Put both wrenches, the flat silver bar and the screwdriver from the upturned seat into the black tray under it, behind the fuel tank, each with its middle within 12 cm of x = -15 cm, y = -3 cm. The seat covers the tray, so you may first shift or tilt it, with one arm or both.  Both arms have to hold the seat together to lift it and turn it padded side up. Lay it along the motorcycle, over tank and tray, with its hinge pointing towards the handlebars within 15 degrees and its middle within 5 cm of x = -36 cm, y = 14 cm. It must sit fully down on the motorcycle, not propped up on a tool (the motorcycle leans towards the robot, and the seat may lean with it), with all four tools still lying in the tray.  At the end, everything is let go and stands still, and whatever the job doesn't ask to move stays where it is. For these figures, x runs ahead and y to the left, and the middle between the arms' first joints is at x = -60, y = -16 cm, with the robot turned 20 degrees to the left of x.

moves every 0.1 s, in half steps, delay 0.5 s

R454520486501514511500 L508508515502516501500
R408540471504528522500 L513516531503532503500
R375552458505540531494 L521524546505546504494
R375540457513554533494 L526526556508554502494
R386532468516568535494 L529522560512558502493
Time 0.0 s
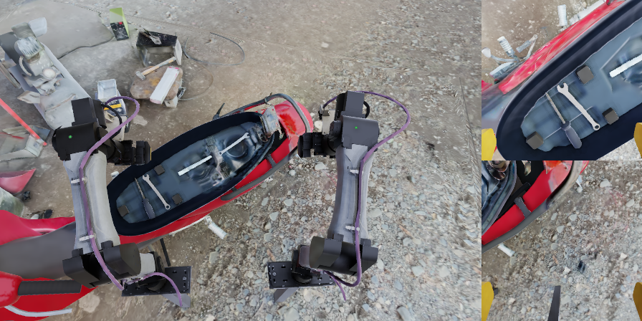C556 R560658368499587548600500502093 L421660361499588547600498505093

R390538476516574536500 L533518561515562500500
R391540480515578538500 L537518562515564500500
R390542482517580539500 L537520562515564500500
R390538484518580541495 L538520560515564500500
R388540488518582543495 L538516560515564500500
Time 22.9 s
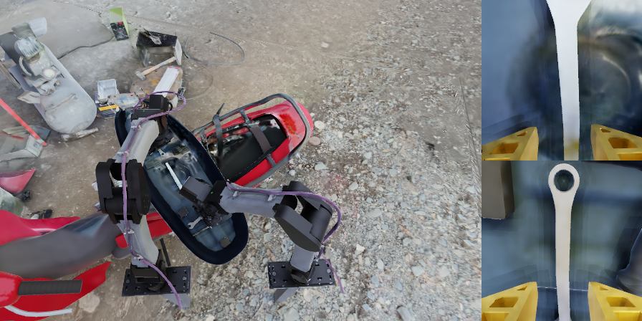C556 R472720343477594525566534433031 L422700399467589531571502570032

L499494502
L504500493
L506502489
L506502489
L506502489
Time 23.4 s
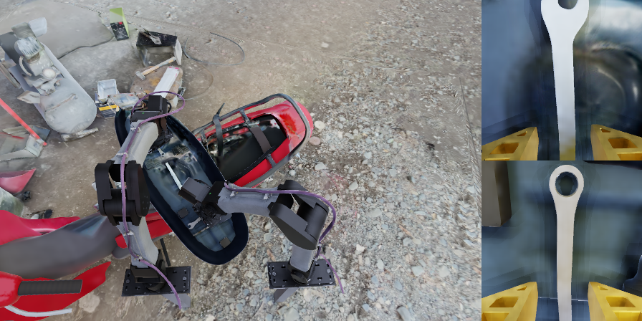C556 R472722344478594525566534433031 L421699402466587536571498570032

L506502489
L504502489
L505500491
L504500493
L503498497
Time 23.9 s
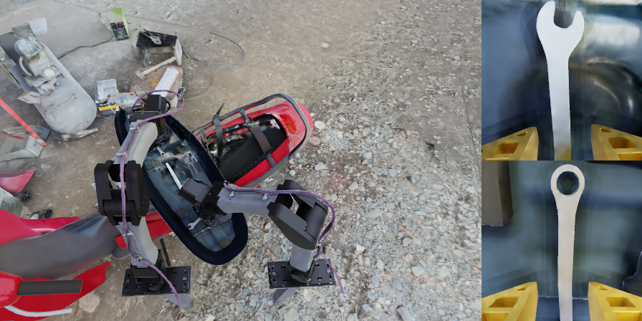C556 R471722344478594526566534433031 L421698403466586538571497570032

hold
hold
hold
hold
hold
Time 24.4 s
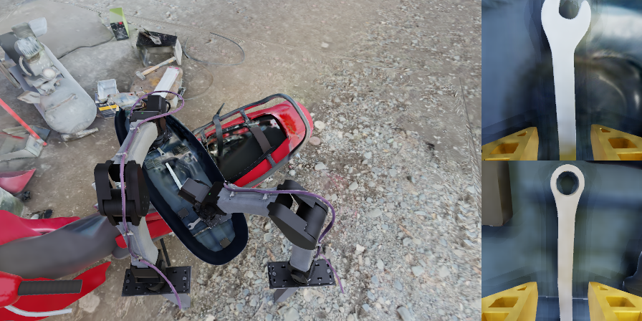C556 R471722344478594526566534432031 L421699402466587536571498570032

R500510500 L496506505
R497520501 L493514508
R497518503500498500469 L493514508500500500467
R494512505502498501469 L498514506500500500467
R500512500499498497490 L498514506500500500488
R503514497499500497491 L498514506498500499491
R503514497499498497491 L498514506498500499491
R503514497499498497491 L498514506498500499491
R509494492 L501500503
R512474487 L504486499
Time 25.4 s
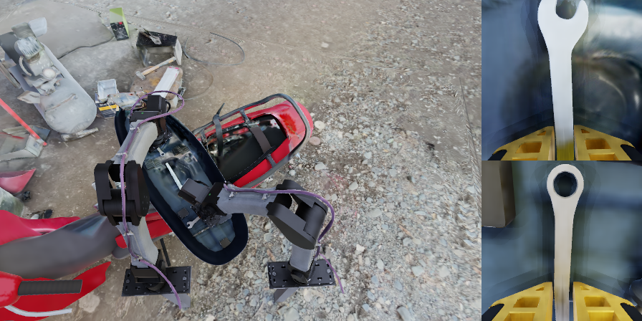C556 R471723345477594527565535433009 L421699402466587536571498570009

R522436477 L508470494
R529400467 L513452492
R545364491500502500491 L518428489
R549338524503506503491 L520410483
R565352573504510499491 L524400478
R586382607502510492491 L524396472
R600410624502506488491 L517422474
R596426622500502485491 L509450478
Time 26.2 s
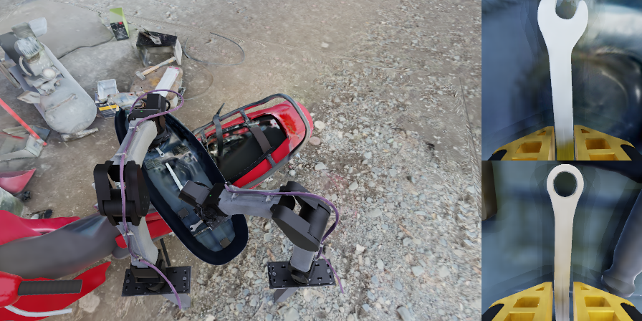C556 R474719341481595524568531433010 L421696400466588534571500570009

R582454624498498487491 L503474482
R576476626496496486491 L501480490
R569506629497496489491 L502478494506498500491
R559522632499496491491 L503478499506498500491
R539548617502494494491 L503478499506498500491
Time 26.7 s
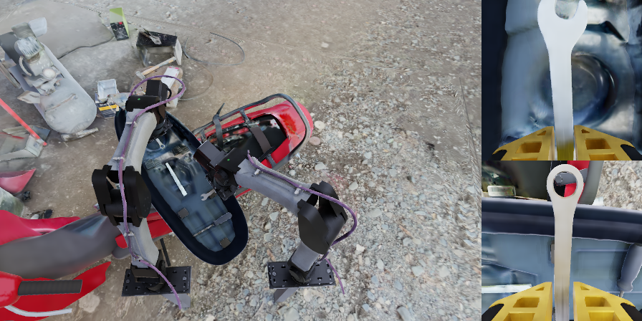C556 R487697361485594531559533426010 L425682398466587536572499569009

R520562611505494497491 L502482501506498500491
R496574587510492503491 L502486501
R476578576513492506491 L502492501
R469574566516494509491 L501498503
R470580556514494509491
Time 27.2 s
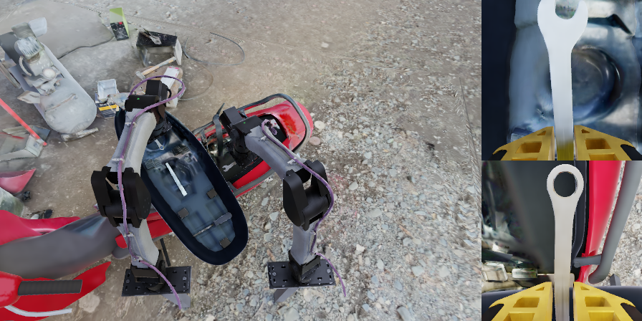C556 R504701388498596528557524421010 L425682397466588534571501570009

R475564545510496507491
R479544540510496507491
R483512533512496508491
R487494527510496507491
R489488522508496507491
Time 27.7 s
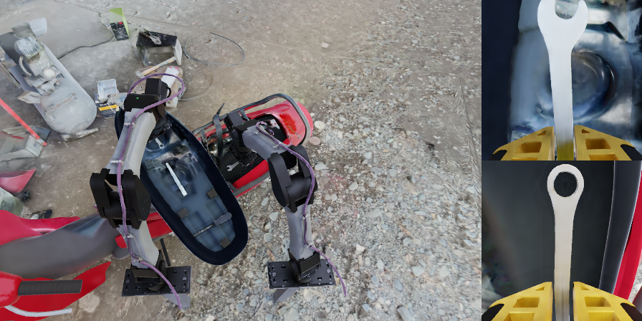C556 R505721399501597526559521422010 L425679396466587536571499571009

R489488522508496507491
R489488522508496507491
R489488522508496507491
R488488519508496507491
R488490519508496507491
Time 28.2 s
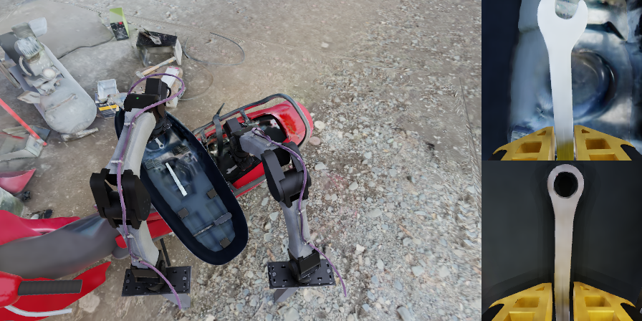C556 R503730402500596527559521422010 L425679396466587536571499571009

R488490519508496507491
R488490519508496507515
R491490514506498506515
R500496500499500502512
R507500490
R510500488495504496500
R509500490495504496500
R514468481495504496500 L524506503497518503491
R520438475495504496500 L548510507496534507491
R527384467 L567512506494550511491
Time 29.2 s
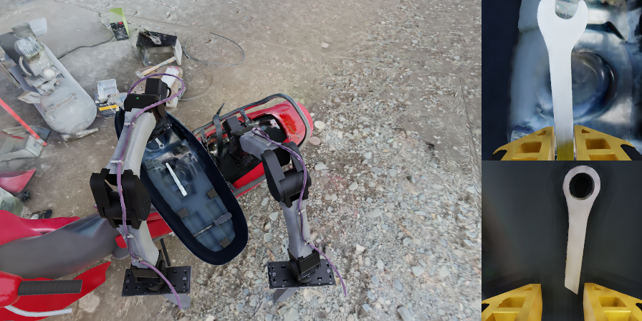C556 R500729406495594532560529425023 L425679396466587536571499571009

R530328463 L573516506494556511491
R531300441508502502500 L572516506494558511491
R533308410506502502500 L572512510494560511491
R534368360 L577512509495562509491
R531424327493502496500 L579514510495562509491
R526472303490502493500 L579518508493562508491
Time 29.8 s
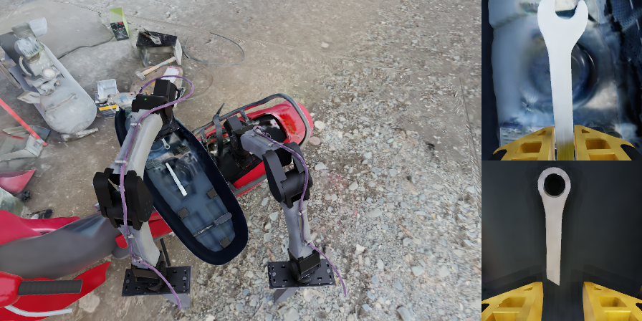C556 R503725402498596528560523424023 L433680397469587539581503559009

R526488303492504493500 L579518510493564508491
R528486316496508492500 L582524513493564508491
R532482324500510494500 L583530516491564508491
R533486382502512492500 L588536521491564508491
R534494439500514492500 L590544526489564509491
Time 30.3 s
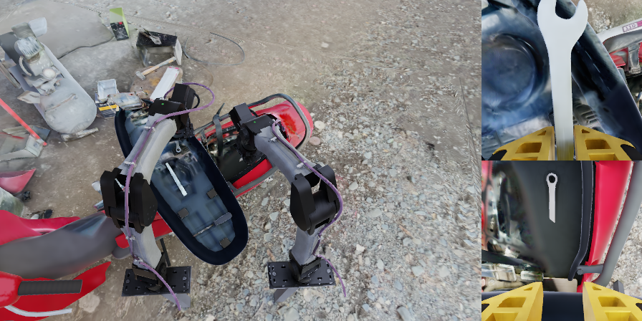C556 R507695384493594533560531426023 L447682398476586545595512527009

R533502483501516490500 L594548534489564509491
R527508494499512489500 L597546539489564509491
R525508493499508489500 L598544543491564508491
R525508493499508489500 L598544543491564508491
R521508494500506492500 L596550541489566507491
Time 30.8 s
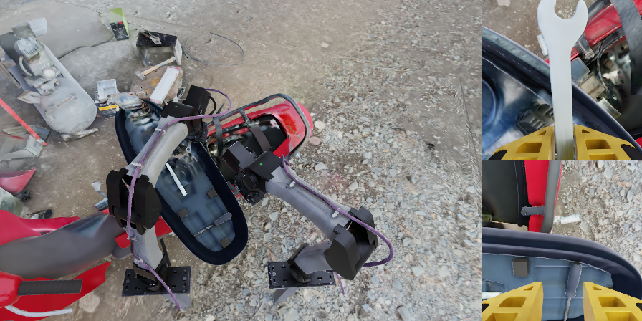C556 R507692351491595530563529428023 L461683399487587548598520491009

R514504496500504494500 L597554539487566508491
R507500498 L589564536487562508491
R503496499 L581576530484558510491
R498496499 L557594520482548509491
R498496499 L539604516483538507491
